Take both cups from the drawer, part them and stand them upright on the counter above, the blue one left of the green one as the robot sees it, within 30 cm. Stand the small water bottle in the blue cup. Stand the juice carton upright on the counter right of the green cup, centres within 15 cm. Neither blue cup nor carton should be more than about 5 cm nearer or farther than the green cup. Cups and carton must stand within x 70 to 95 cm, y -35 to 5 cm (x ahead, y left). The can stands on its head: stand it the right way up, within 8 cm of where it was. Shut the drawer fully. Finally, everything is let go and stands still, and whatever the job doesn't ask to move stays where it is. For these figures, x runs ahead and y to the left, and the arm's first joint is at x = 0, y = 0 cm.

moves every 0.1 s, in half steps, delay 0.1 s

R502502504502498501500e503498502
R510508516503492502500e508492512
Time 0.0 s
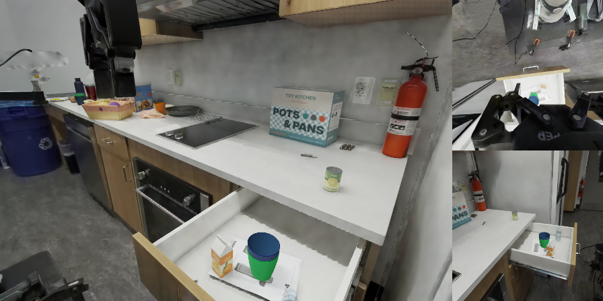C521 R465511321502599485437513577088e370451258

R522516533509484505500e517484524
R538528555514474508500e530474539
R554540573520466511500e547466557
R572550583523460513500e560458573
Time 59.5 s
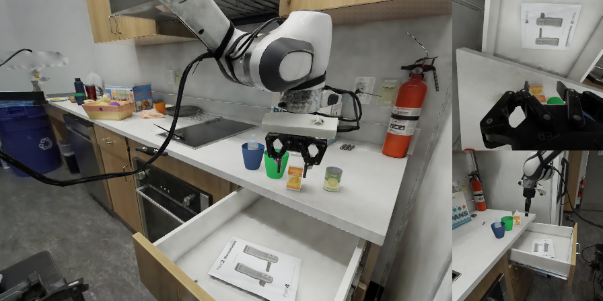C521 R540566376505599512408500540058e443457310

R413518410501508498500
R413516410501510498500
R413514410501512498500
R413514413501512498500
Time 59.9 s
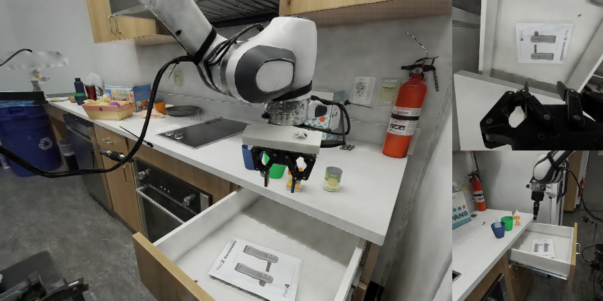C521 R530570365505599510410500543058e436452305

R413514413501512498500
R414514412501512498500
R414514412500512497500
R416514410501512496500
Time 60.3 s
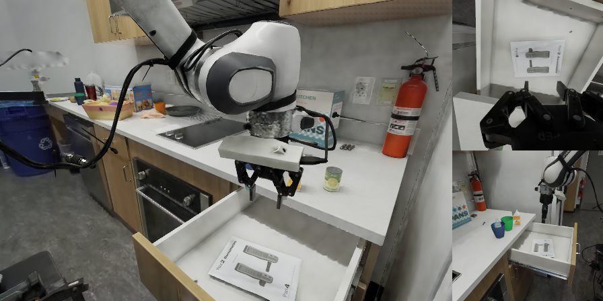C521 R521573356504600508412500547058e430448301

R417514411501512496500
R418516410500510497500
R418516410498510496500
R418516410498510496500
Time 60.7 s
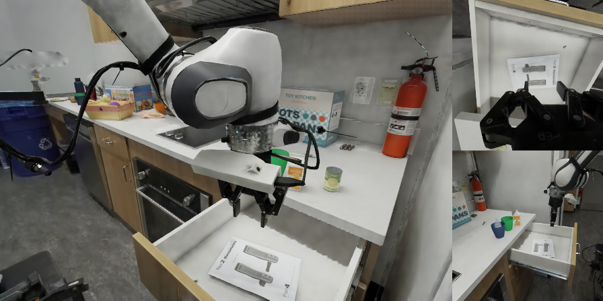C521 R510577344503600507415499552058e422445296

R417516411498512496500
R417516411499512494500
R419516413499512494500
R419516413499510494500
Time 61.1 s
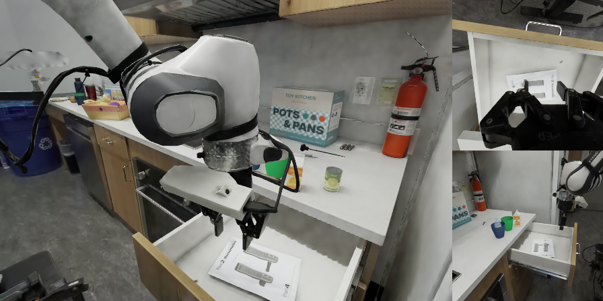C521 R501580334503600504418500557058e416442292

R419516413498510496500
R419516413498510496500
R419516413499510494500
R419518415501512496500
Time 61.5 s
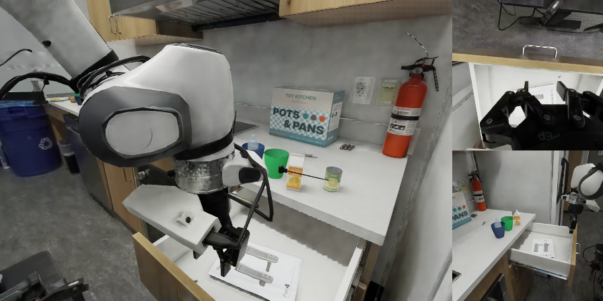C521 R492583324503600502420501560058e410441288

R421526419501510496500
R424536422501510496500
R434552432499508494500
R440566440499508494500
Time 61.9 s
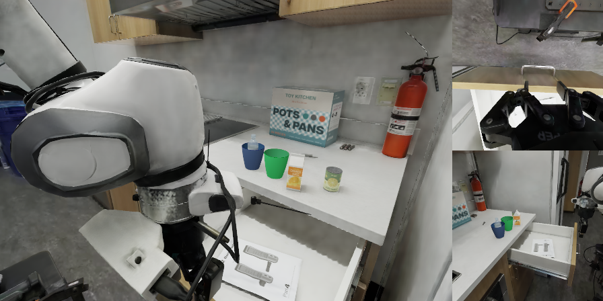C521 R483588314503600501423502563058e406441285

R454582456501506496500
R465594467
R476604476
R482610481
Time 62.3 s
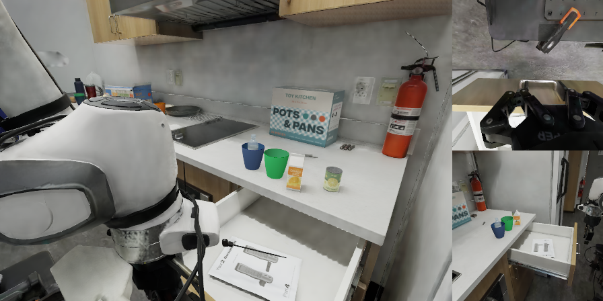C521 R478597309505600501424503565058e412442287

R486614482
R490614484
R500592490
R508572496500500497500
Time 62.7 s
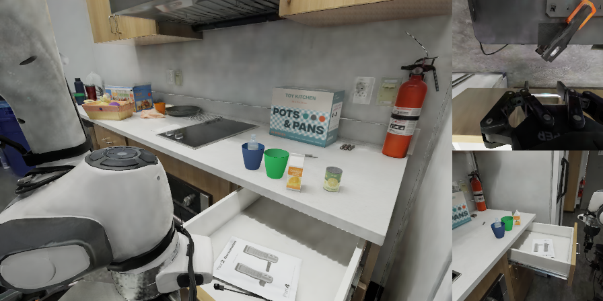C521 R475614308504600501425503566058e432448295

R515542504
R517520508502498494500
R518504512502498494500
R517496514502498491500
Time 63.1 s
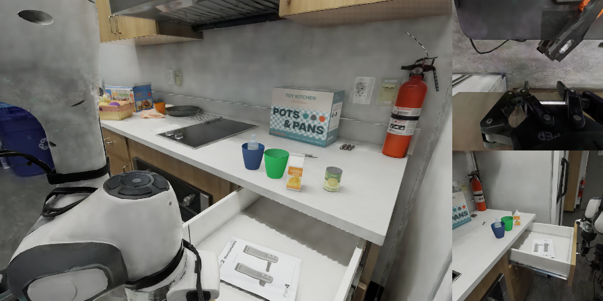C521 R478619310504600501425503566058e441453298

R527494524503500490500
R535494536504500488500
R552496557507500485500
R567494573508500483500
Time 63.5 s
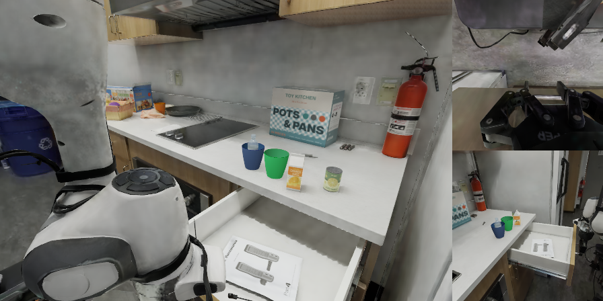C521 R482619314507600502425504566058e442454300

R577494584509500482500
R582494590511500480500
R582494590511502480500
R581494587511502480500
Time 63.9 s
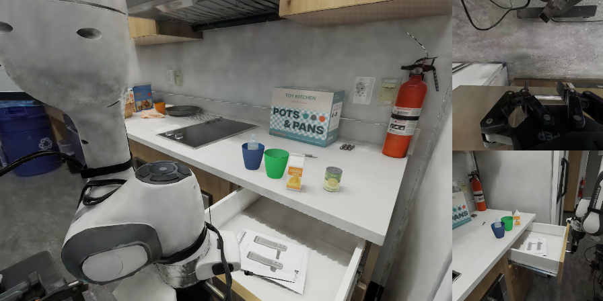C521 R491619325512599506425505566058e445457303

R578494585512502482500
R577494584512502482500
R578494582512502482500
R578494582511502480500
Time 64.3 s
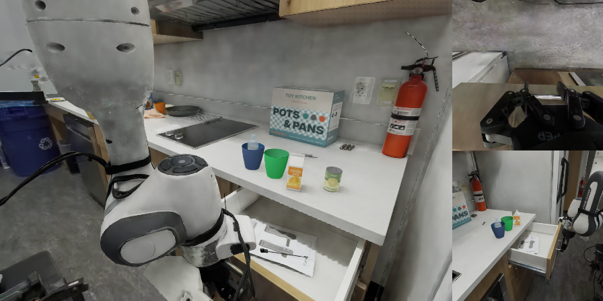C521 R500619335517598510426507567058e448460306

R579494583511502480500
R579494583511502480500
R581494585511502480500
R581492585511502480500
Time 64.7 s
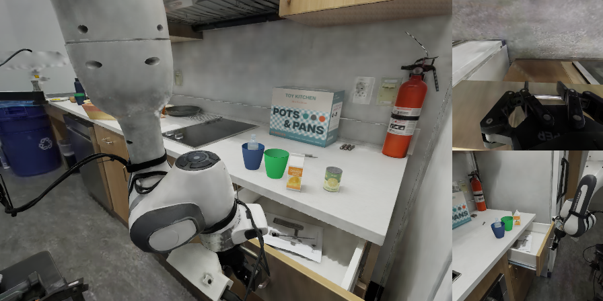C521 R509619345523596514427508567058e451464311

R582492583511502480500
R581492582511502480500
R582492580511502480500
R582492580511502480500
